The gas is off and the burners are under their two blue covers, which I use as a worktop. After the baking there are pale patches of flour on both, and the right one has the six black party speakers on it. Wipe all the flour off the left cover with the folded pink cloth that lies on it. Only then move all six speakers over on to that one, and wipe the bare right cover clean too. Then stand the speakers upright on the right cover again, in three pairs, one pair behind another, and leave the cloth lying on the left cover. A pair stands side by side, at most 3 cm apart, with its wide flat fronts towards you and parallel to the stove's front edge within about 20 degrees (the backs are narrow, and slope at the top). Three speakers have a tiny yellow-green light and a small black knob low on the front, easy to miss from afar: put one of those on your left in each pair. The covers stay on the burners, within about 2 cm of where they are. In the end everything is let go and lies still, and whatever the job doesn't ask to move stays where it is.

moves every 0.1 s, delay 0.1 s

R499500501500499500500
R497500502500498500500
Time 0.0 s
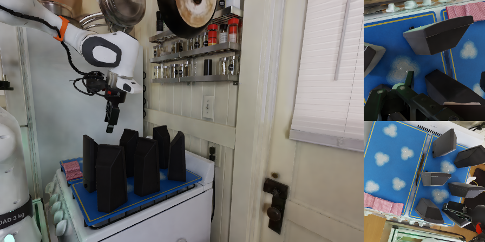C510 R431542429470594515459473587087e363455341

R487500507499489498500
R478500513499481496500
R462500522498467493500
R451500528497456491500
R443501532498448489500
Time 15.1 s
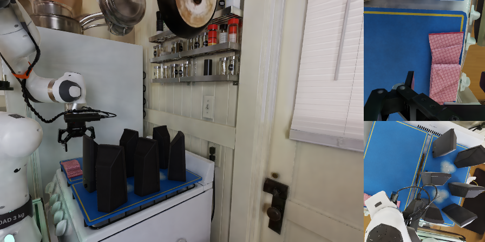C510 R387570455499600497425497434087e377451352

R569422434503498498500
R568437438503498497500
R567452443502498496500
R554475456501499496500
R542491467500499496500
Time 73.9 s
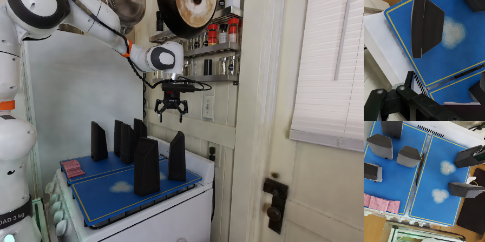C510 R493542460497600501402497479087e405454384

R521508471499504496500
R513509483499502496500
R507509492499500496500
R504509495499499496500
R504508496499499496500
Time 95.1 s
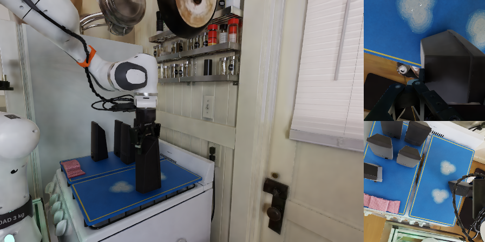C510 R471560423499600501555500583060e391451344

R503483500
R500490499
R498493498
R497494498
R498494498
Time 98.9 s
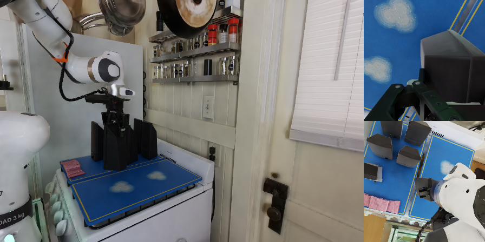C510 R427555458500600500404501528060e397451348

R468503551500440500490
R467503553500441500490
R466504555500445500490
R467505555500448499490
R475509548500460499490
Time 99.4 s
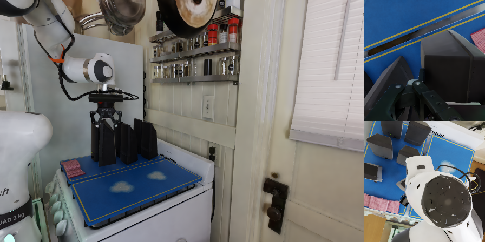C510 R411555472499600500409499458060e398450358

R483512541501470499490
R493513530501482499490
R501513522501489499490
R504511516501494499490
R505509514502496499490
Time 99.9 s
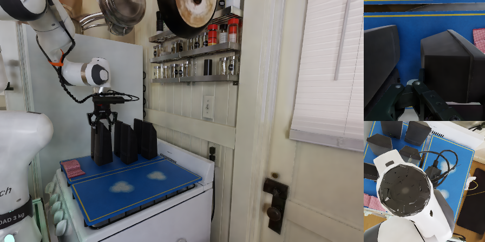C510 R406559478500600498422499438060e395449368

R504509513502497499490
R503511513502498500490
R502512512
R502513511
R502511510502497499490
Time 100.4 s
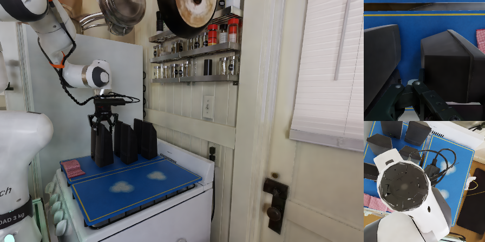C510 R406561479500600499422499438060e394449370

R502508510502497499490
R502506509502497500490
R501505509502497500490
R501504509502498500490
R501504509
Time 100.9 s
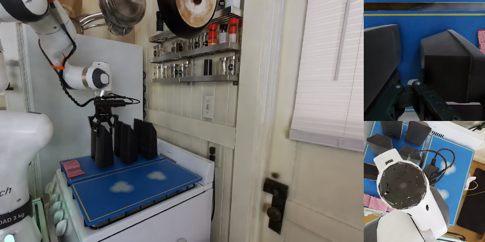C510 R406562480500600499422499437060e394449371

R501504508
R501504506
R501502504
R501500502
hold
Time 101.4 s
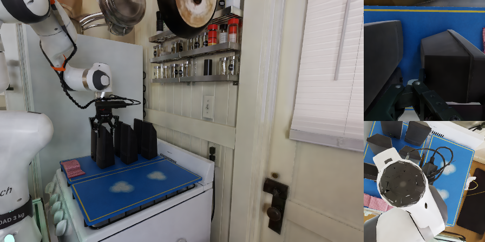C510 R406564481500600500423500436060e394450372

hold
hold
hold
hold
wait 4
R499500497500500500527
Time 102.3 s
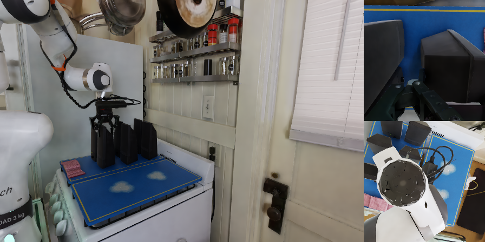C510 R407564482500600500423500436060e394450372

R499500495500500500527
R498500492500500500527
R498500489500500500527
R496496488499500500518
R494493488499500500510
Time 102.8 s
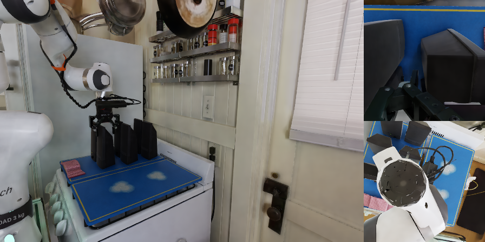C510 R407563482500600501423501436085e394449371

R483475483
R471457477
R453449470
R441448464
R434478459499501497500
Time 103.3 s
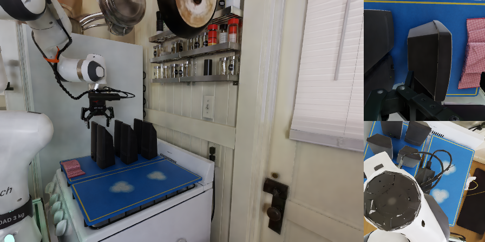C510 R393550479497600501424498435087e395449364

R432509457499501496500
R444545461499501496500
R455567468499502496500
R474573480500502496500
R488571489499502497500
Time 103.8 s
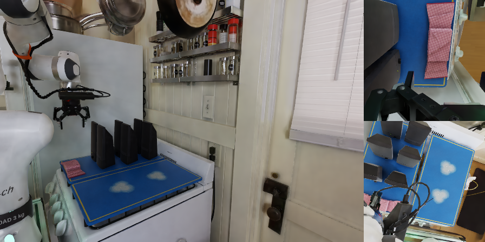C510 R370559468498600501424499435087e395449359

R498553495499502497500
R501537498499502498500
R501521499
R501511497
R501507496
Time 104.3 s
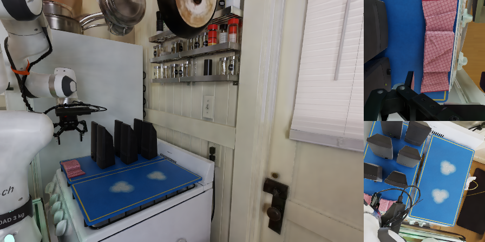C510 R369572468500600500424500435087e391449366

R501505496
R501505496
R501505496
R501505495
R501505496
R501503497
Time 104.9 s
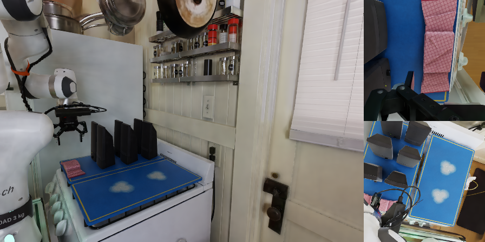C510 R369573468500600500423500436087e391449366

R501501498
hold
hold
hold
hold
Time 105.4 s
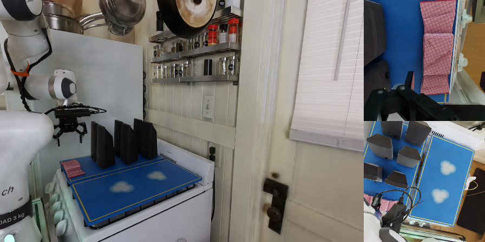C510 R369573467500600499423500436087e391449366

R501500499
R502502499
R502513498501499500500
R503523498
R502539498
R502551499
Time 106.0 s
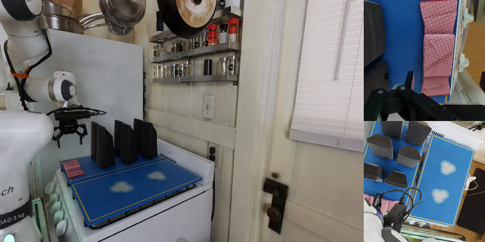C510 R370577467500600501423501436087e390449368

R502557500
R502559502
R502548503498498499500
R501537504498497499500
R500522504499497500500
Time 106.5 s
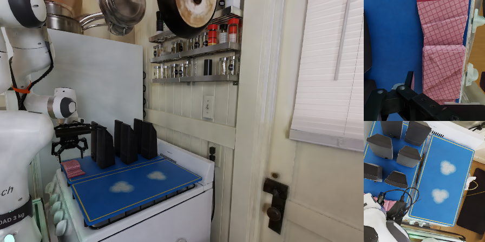C510 R370596465501600501423501437087e385450379

R499511505
R499504505
R499501505
R499500505
R499500505
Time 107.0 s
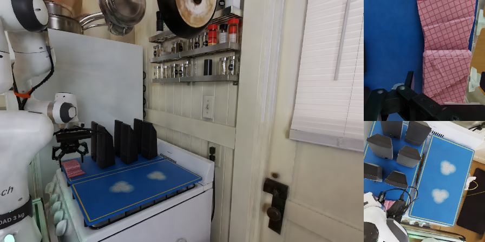C510 R370598466500600501423501436087e383451383

R499501504
R500501503
R500502501
hold
hold
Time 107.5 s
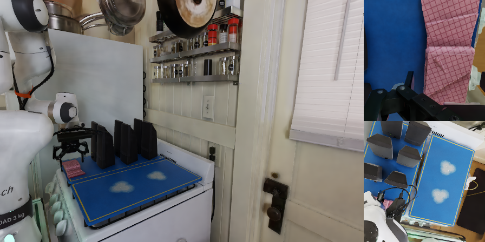C510 R370598467500600501424500435087e382451384

hold
hold
hold
hold
hold
hold
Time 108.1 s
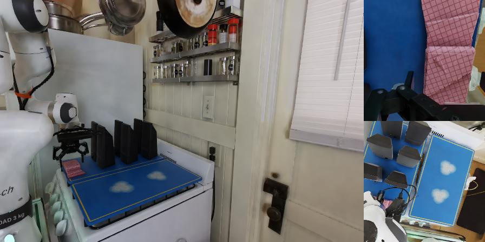C510 R370599467500600501424500435087e382452384

R500499499499501500460
R500499499499500500460
R500499499499500500460
R500499499499500500460
R500490499500500500460
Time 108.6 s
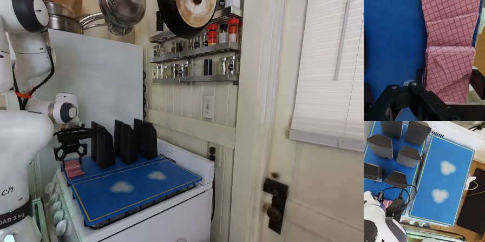C510 R370599467500600500424500435060e382451384

R500482499500500500460
R500469499500500500460
R501457498500500500460
R508461490501499499490
R516469482502497499490
